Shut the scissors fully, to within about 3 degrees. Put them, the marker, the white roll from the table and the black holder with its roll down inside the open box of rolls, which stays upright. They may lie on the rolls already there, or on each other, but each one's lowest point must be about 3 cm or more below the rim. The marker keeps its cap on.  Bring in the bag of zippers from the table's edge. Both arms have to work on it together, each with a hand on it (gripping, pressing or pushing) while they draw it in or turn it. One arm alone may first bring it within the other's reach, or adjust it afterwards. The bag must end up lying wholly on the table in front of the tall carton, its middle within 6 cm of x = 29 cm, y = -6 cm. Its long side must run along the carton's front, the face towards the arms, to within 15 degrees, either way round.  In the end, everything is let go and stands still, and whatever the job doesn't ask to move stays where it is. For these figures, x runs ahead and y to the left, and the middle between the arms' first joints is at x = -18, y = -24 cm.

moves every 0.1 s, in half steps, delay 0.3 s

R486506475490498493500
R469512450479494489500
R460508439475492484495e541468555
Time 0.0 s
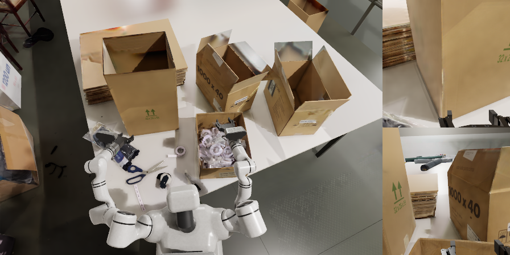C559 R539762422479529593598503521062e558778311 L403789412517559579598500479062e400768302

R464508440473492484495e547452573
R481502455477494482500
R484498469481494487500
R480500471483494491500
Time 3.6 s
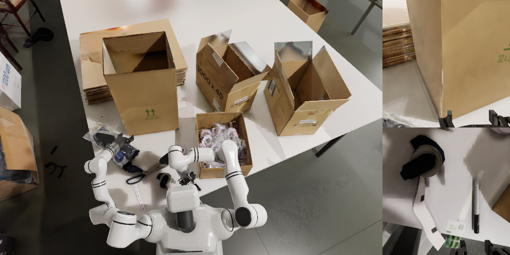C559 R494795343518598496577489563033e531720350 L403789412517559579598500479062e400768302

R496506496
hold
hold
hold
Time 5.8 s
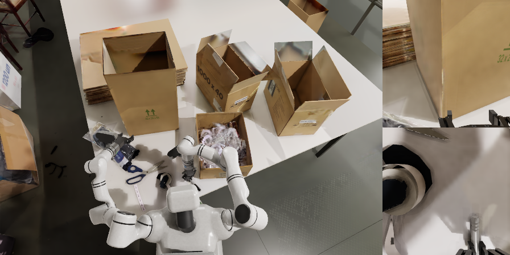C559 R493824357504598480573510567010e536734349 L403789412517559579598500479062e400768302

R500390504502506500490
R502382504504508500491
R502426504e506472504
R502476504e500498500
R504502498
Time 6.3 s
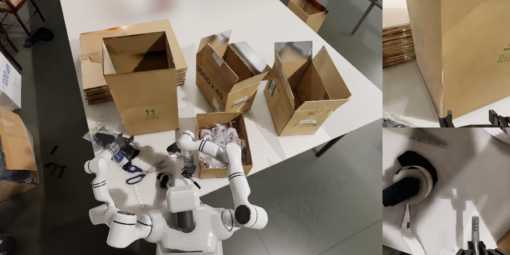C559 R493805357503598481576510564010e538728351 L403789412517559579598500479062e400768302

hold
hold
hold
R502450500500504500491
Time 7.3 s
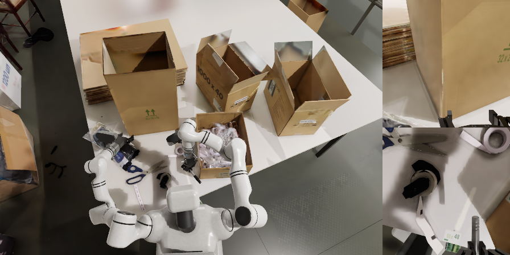C559 R495782359502599483580509560010e539715352 L403789412517559579598500479062e400768302

R549484551504510502491
R553494552504512502491e536482498
R555498554504512500491e532480498
R549496555504510502491
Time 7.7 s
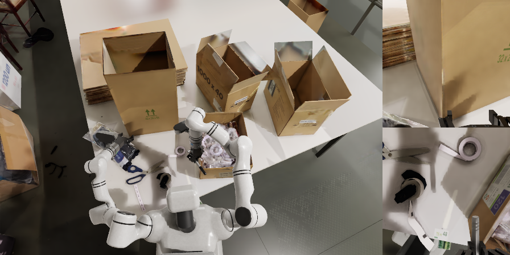C559 R503775368500599485583508555010e544709351 L403789412517559579598500479062e400768302

R547504553504510502491
R549510553504512500491
R551512551504512500491
R534534536504514502491
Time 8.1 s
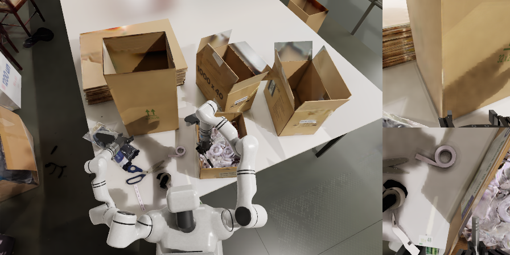C559 R514775379499599488587507549010e549707351 L403789412517559579598500479062e400768302

R521558523504514502491
R515570515504510502491
R509566509502506500491
R504560500
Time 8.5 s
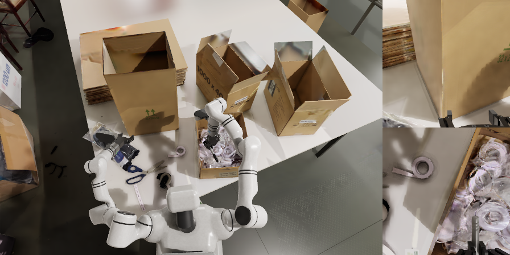C559 R521782386497600491591507541010e552710351 L403789412517559579598500479062e400768302

R498536500
R498516500
R498504502502500500515
R498500502502500500515
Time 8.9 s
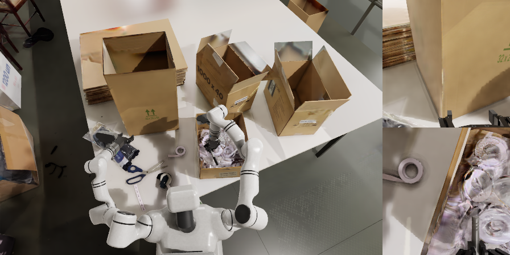C559 R523793387497600491592506539010e556716352 L403789412517559579598500479062e400768302

R500500502500500502511
hold
hold
hold
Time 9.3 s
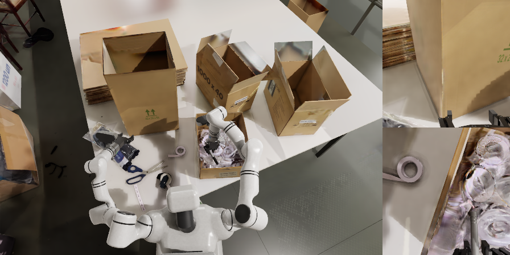C559 R523794387497600491592506539023e556717352 L403789412517559579598500479062e400768302

hold
R490456499
R482414499
R478426501
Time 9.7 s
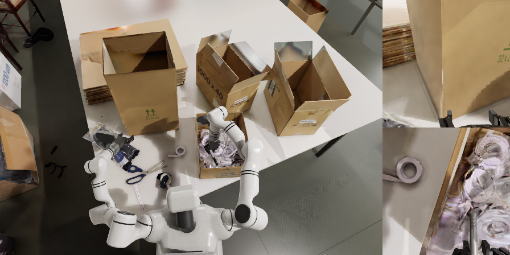C559 R523794387496600491592507539023e555715352 L403789412517559579598500479062e400768302

R482462501
R492488497
R496496498
hold
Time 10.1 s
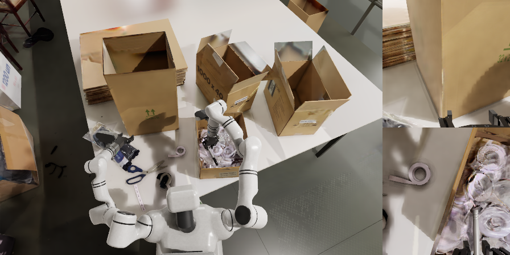C559 R519781388496600492592507538023e552710352 L403789412517559579598500479062e400768302

hold
hold
hold
hold
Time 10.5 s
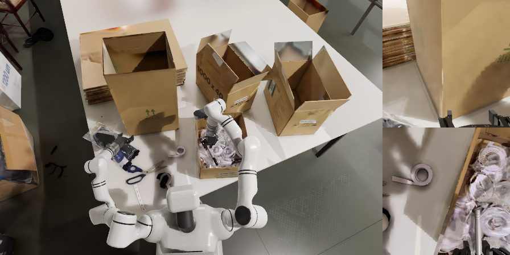C559 R519781387496600492592507538023e550708351 L403789412517559579598500479062e400768302

hold
R462476500508510499500
R422450501516522499500
R408468500520518499500
R420500501518518499500
R430514499516518499500
R440530502516518499506
R448546501516518499506
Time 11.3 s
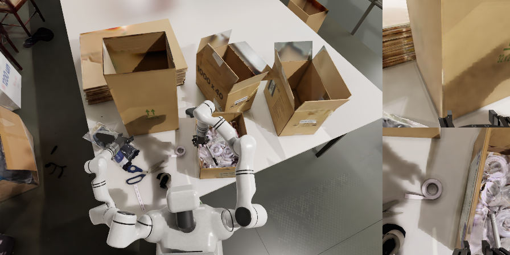C559 R504776387497600504598502522023e544707351 L403789412517559579598500479062e400768302

R458560499516518499505
R464566500514518499500
R468566498514516499500
R468566498514516499500
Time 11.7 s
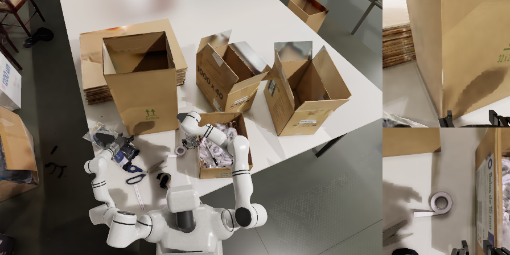C559 R493784388499599516600500506029e539711351 L403789412517559579598500479062e400768302

R470560496512514501500e472548496
R476552496510512501500e474544494
R480544495506510500500
R486528497504506500500
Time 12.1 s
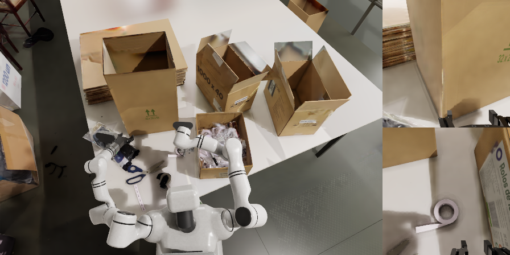C559 R487796388503596526600499492030e535718351 L403789412517559579598500479062e400768302

R488520499504504500500
R490520501504506500500
R488520499504506500500
R490516501
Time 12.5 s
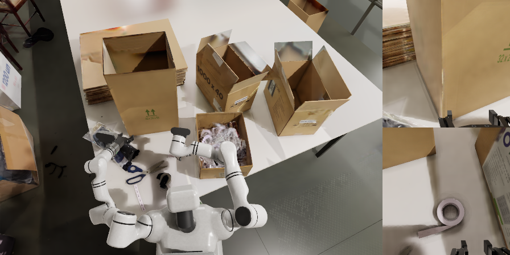C559 R485803388505595530599499487030e531723350 L403789412517559579598500479062e400768302

R490514499504502500500
R492512501504504500500
R490514499504504500500
R492512501
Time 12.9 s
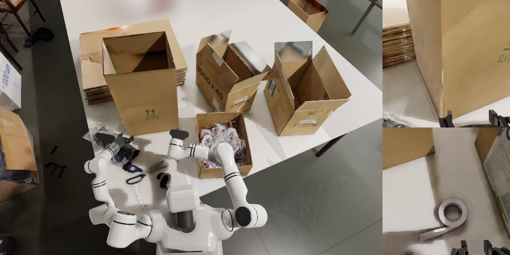C559 R483806388506595532599499483030e529725349 L403789412517559579598500479062e400768302

R494506500
hold
hold
hold
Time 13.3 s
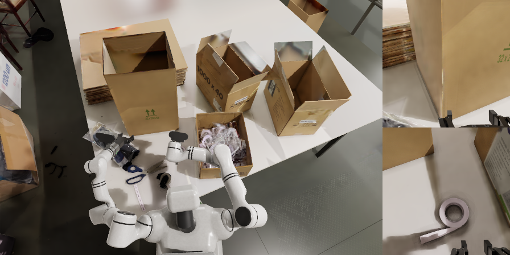C559 R482809388507594533598499481030e527726348 L403789412517559579598500479062e400768302

R502516526
R509532551
R514540559
R511550549
R508560539
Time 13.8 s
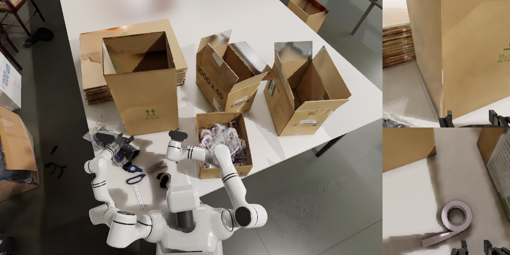C559 R483811393507594534598500482030e526728348 L403789412517559579598500479062e400768302

R506558530
R503534514
R496512500
R494502498500500502470
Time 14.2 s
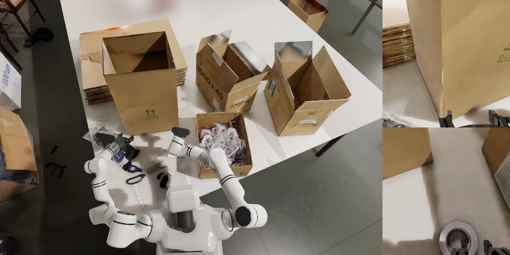C559 R485822403507594534598499482030e522732346 L403789412517559579598500479062e400768302

R498500500500502502470
R498500500500500500483
R500500500500500500487
R498500500500500502487
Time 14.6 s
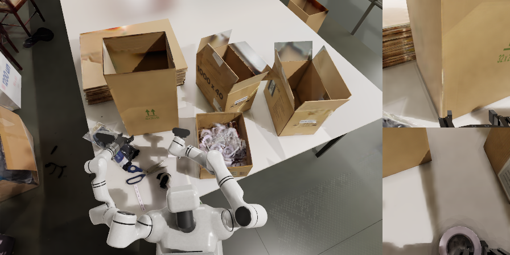C559 R485824403507594534598500481014e521734344 L403789412517559579598500479062e400768302

R498500500500500500487
R504458502
R502418500500496500490
R511390511502492500490
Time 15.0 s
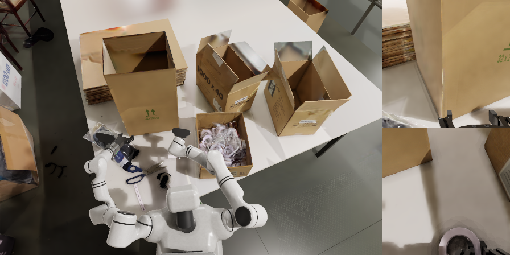C559 R485824403507594534598500481014e522732345 L403789412517559579598500479062e400768302

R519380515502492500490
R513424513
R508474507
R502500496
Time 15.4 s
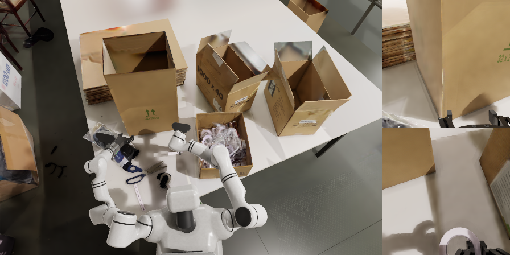C559 R486805403505594533599500486003e526726348 L403789412517559579598500479062e400768302

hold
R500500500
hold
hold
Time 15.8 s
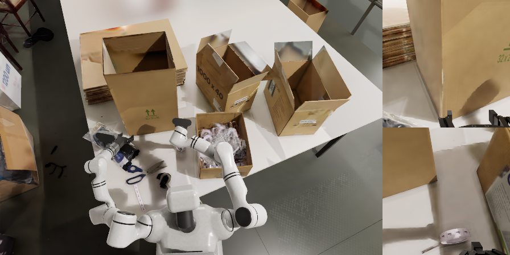C559 R486801404504594534599500486000e528722349 L403789412517559579598500479062e400768302

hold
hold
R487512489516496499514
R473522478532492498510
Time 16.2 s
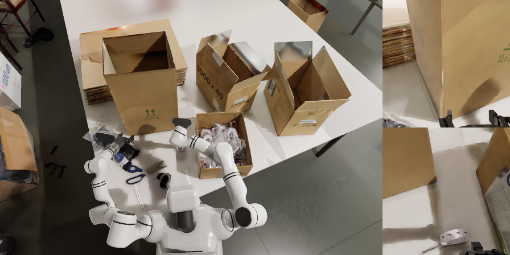C559 R486801404505594534599500486000e528723349 L403789412517559579598500479062e400768302

R464530468536484496518
R468528472536486496511
R477520478522490497507
R481516483516492497512
R485512489520494499511
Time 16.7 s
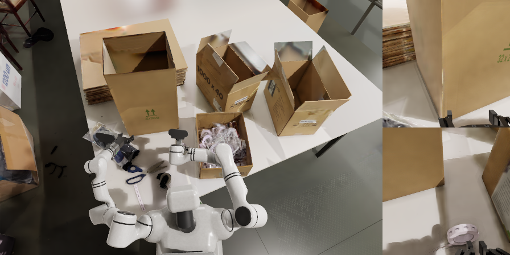C559 R481805400504582557600502491019e529727349 L403789412517559579598500479062e400768302

R481516481518492497507
R485512485514494497500
R489508489508496499500
R489506491508496501507
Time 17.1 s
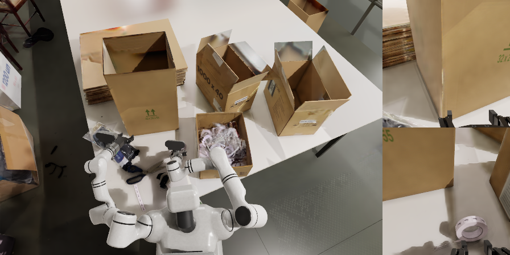C559 R478808397502574568600501495031e525731347 L403789412517559579598500479062e400768302

R490506493512498501507
R489508491510496499500
R489508489510496499500
R492504493510498501500
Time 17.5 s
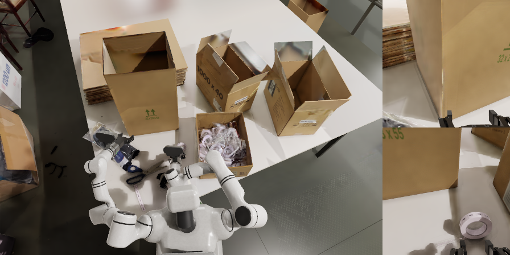C559 R476810395501568573600501497037e522734345 L403789412517559579598500479062e400768302

R494504496
hold
hold
hold
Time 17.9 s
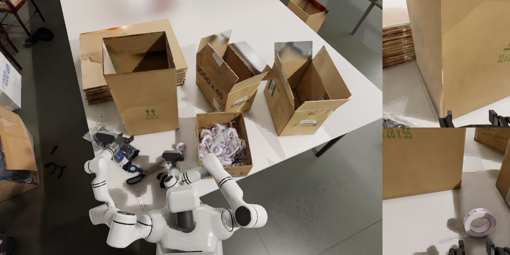C559 R474811394500564577600500500037e520737343 L403789412517559579598500479062e400768302

hold
R500508530
R500518558
R503514550
R503516540
R499522542
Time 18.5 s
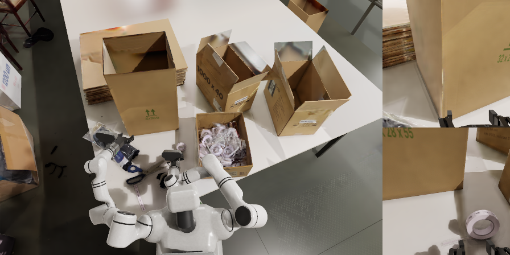C559 R474813400500564577600500500037e520738343 L403789412517559579598500479062e400768302

R502522536
R498520524
R499518516
R499514512
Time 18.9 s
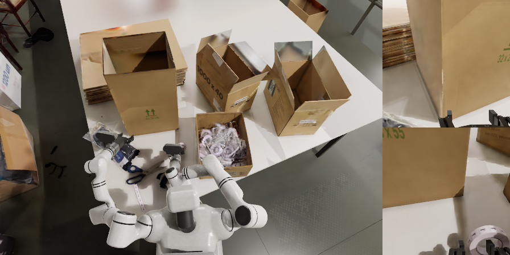C559 R474816408500564577600501499037e521739343 L403789412517559579598500479062e400768302

R500508506498500498462
R498502500498500498462
R496500498500500500476
R498500498500498500486
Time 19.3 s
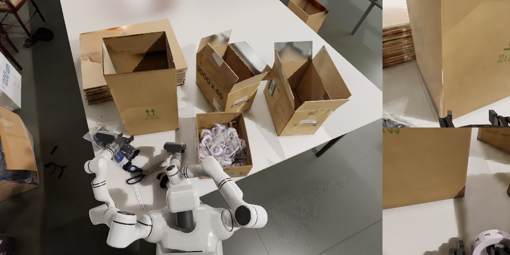C559 R475819411501564577600500499024e520741342 L403789412517559579598500479062e400768302

R500500500500500500486
R500500500500500502486
R504460498498500502490
R506420496496500500490
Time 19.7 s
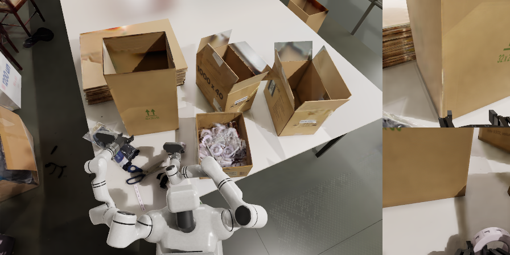C559 R474819411501564577600500500015e520739342 L403789412517559579598500479062e400768302

R520388499494504502490
R528382494490506501490
R520424501494504502490
R508470507e512494505
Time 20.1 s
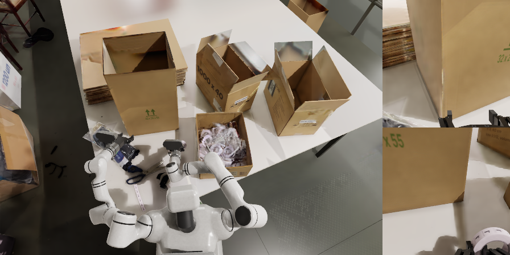C559 R476807408501568574600500499015e523733346 L403789412517559579598500479062e400768302

Re504512500
R502502498
hold
hold
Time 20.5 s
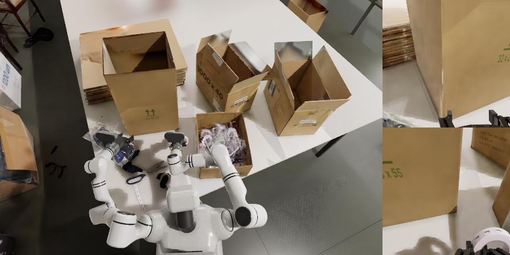C559 R478797409501570572600501497015e528726349 L403789412517559579598500479062e400768302

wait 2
R512454495494502500490
R525406488488504501490
R539388488486508503490
R551400483484508503490
R560430478484508503490
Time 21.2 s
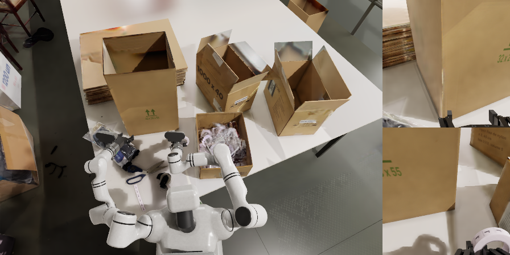C559 R480789407502573568600501496015e531722350 L403789412517559579598500479062e400768302

R562454478486508503490e550480505
R566480472486508501490e554496505
R570494470486508501490
R568498468484506501490
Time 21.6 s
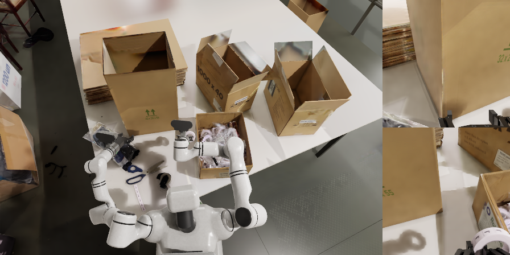C559 R491774402503581559600502491015e540711351 L403789412517559579598500479062e400768302

R568504472486506503490
R568510472486506503490
R568514470484508501490
R564520470484508501490
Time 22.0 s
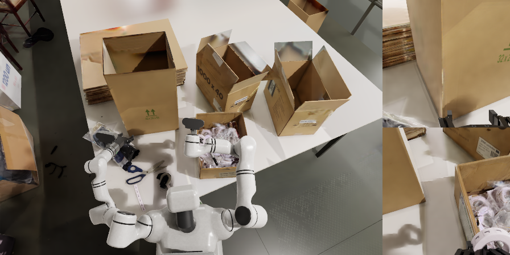C559 R504773395504587550599502487015e551711352 L403789412517559579598500479062e400768302

R562530470484506503490
R564534472484506503490
R560538474484506503490
R554542473486506503490e547534485
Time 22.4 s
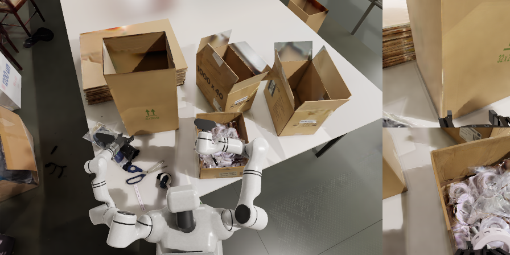C559 R517778389505592539598502482015e562713350 L403789412517559579598500479062e400768302

R550544473486506503490e543536485
R554546473484506501490
R554546473484508501490
R550542475486508503490
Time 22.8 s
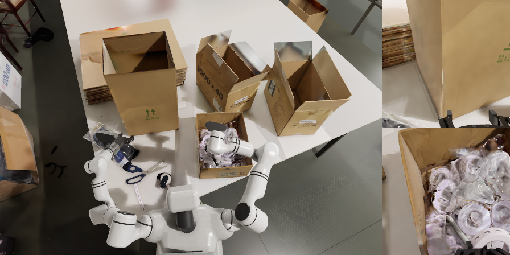C559 R528786383505596529598501479015e573718347 L403789412517559579598500479062e400768302

R537552480488506503490
R529562486492504501490
R515542491
R502514496498500502514
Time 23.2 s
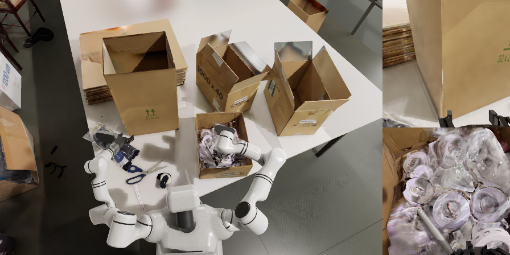C559 R538795379505598519597500474015e580723343 L403789412517559579598500479062e400768302

R500504498498500502513
R500504498498500500510
hold
hold
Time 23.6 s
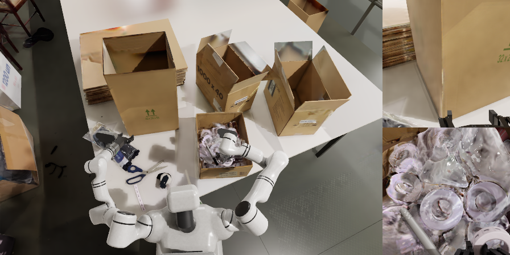C559 R540800378505598517597500474024e582726342 L403789412517559579598500479062e400768302

hold
hold
R490456499
R482414499
R468398502
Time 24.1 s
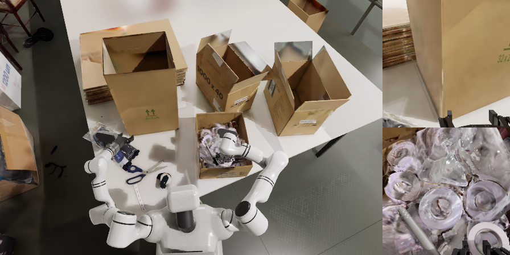C559 R540801378505598517597499474026e581724342 L403789412517559579598500479062e400768302

R456404499
R468444500
R490482501
R504500498
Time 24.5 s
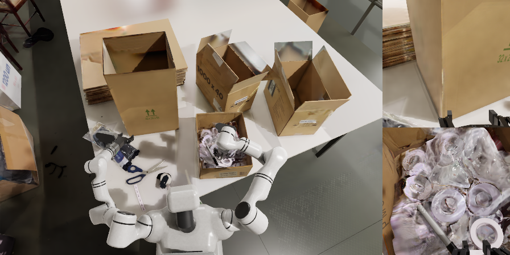C559 R533783377505599516596500474026e577718345 L403789412517559579598500479062e400768302

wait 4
R475494488496502504500
R448488475491504507500
R432486470490500507500
R432486470490500507507
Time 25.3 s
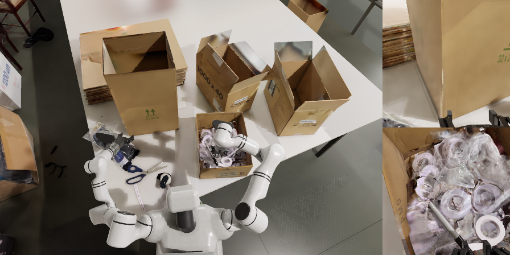C559 R531780376505599516596500473026e572714347 L403789412517559579598500479062e400768302

R430488469490502507507
R432488470490500507505e459478507
R432492468490500507505e462480506
R430492469491502509500
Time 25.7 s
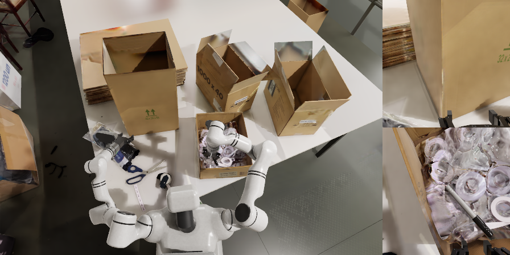C559 R517777370499600508595503470032e564713350 L403789412517559579598500479062e400768302

R430498469490500507500
R430508469490500507500
R432518468489502509500
R434522466489502509500
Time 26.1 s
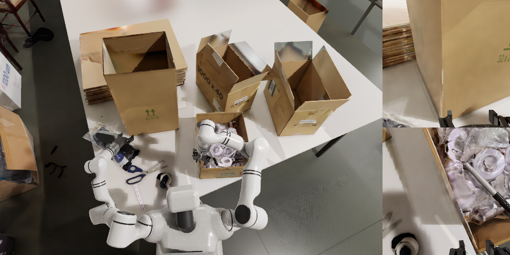C559 R504776364494600500595505469036e556711351 L403789412517559579598500479062e400768302

R438530470490502507507
R438536472490500507507
R440538472490502507500
R440538472490502507500
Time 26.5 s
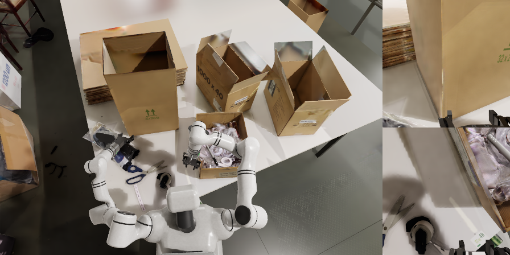C559 R491780357489599493594508466038e548714352 L403789412517559579598500479062e400768302

R442540472490502507500
R442540472490502507500
R442540470490502507507
R446540472490502507507
